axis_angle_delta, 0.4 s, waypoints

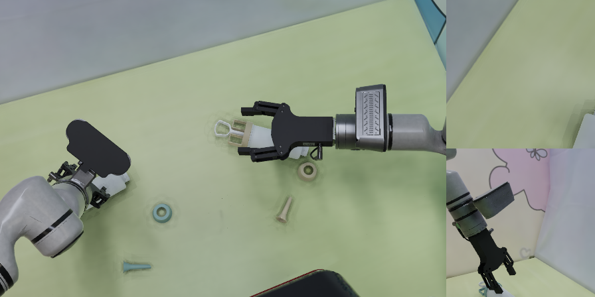R 365 -103 152, 44 88 -18, 89 -46 -6, 62. L 413 177 75, 37 -4 -93, -82 -49 -30, 56. Camera 125 43 1007, 26 -11 -96, -39 -92 0

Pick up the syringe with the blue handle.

right position: -4.0 8.3 6.3; rotation: 0.39 -0.30 0.87 21.3
left position: -0.7 1.9 -0.1; rotation: 0.23 0.68 -0.70 28.2; gripper: 5.5
